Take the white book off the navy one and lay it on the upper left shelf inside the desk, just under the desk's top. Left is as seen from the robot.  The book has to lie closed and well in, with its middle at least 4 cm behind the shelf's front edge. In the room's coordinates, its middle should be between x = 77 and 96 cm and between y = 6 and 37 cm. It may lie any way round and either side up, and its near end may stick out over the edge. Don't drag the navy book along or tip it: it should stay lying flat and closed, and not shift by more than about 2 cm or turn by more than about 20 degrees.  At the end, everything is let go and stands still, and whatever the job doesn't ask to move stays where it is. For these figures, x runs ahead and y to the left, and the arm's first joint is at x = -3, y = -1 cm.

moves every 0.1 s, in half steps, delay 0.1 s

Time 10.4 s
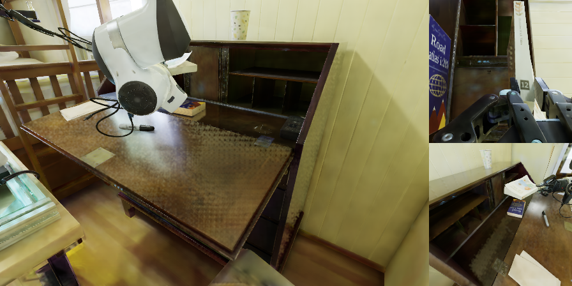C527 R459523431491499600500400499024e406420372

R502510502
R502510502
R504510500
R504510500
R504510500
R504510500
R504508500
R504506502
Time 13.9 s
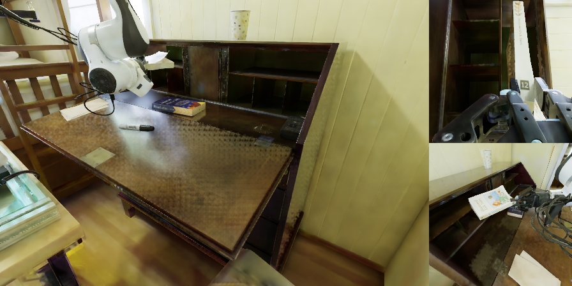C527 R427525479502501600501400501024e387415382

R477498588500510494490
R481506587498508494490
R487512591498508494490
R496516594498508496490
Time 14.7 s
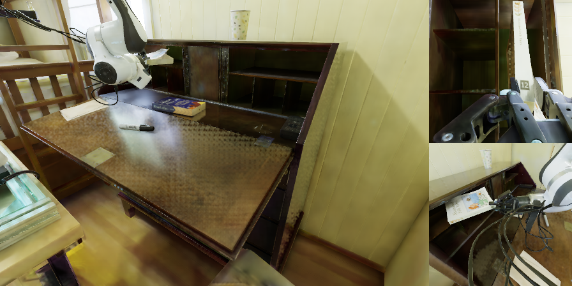C527 R423524505507500600501400500024e384419391

R520518569498506496490e516532533
R522520559498504496490e520532529
R523520549498504498490
R527520542498506496490
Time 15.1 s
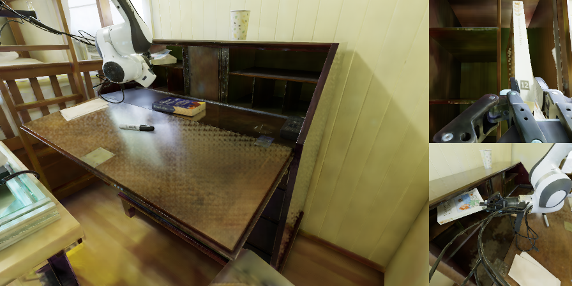C527 R425525515507500600500400500024e385423396

R524518537498506496490
R520518533
R516516527
R516516525e521518509
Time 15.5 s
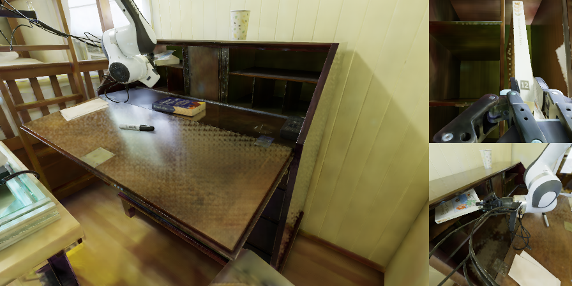C527 R427526519508500600500400500024e387426398

R515514523e522516507
R515514521
R515512517
R511512511
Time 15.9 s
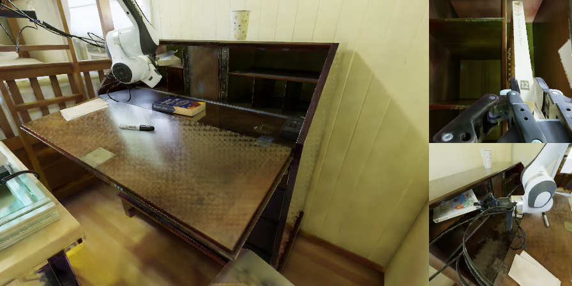C527 R429526522509500600501400500024e388428399

R506512508
R502512506
R502512504
R502508502
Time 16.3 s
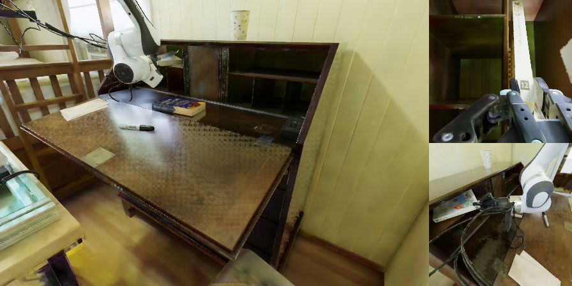C527 R429527523509501600500400501024e389429399

R502506500
R504502500
hold
hold
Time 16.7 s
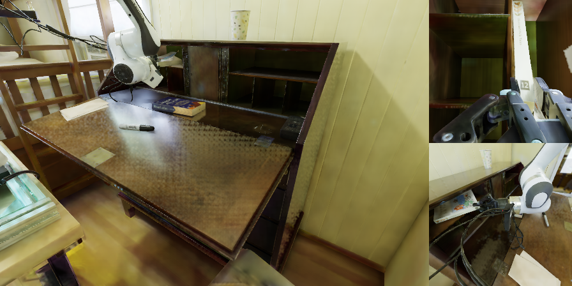C527 R429528523509501600498400501024e389429400

hold
hold
hold
R500502500500500500514
R500500500500500500512
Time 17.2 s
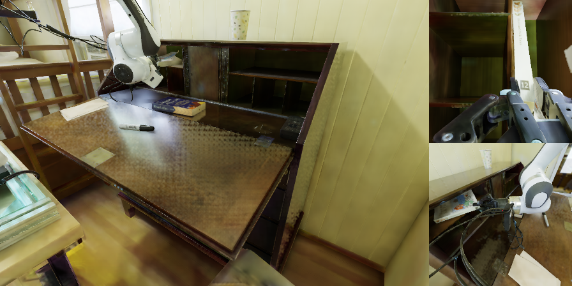C527 R430528523510501600499400501024e389429400

R500500494500500500528
R497504488500498500520
R492508460498498500526
R488508437498498500520
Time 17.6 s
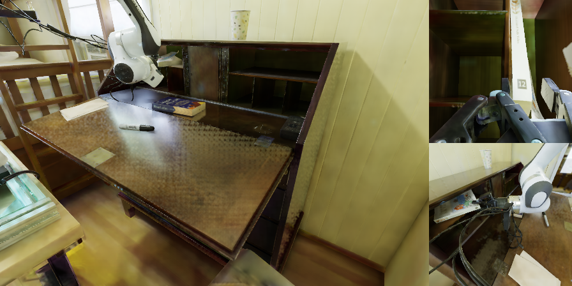C527 R431527524510500599498400500051e390429399

R485502419498498500511e509466457
R481492413e507460451
R477484417
R474482433502494500500
